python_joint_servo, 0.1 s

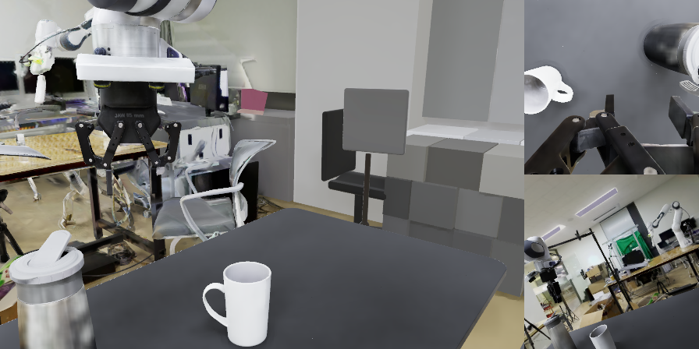R joints 23 20 -7 -102 9 120 40, 602 197 311, -6 7 -100, 48 87 3, 52. Camera 64 501 483, 66 -71 -25, -73 -68 0
arm.servo_j([0.393, 0.345, -0.121, -1.786, 0.161, 2.091, 0.692])
arm.gripper.move(0.052)

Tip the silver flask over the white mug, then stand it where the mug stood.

arm.servo_j([0.409, 0.639, -0.065, -1.340, 0.116, 1.897, 0.566])
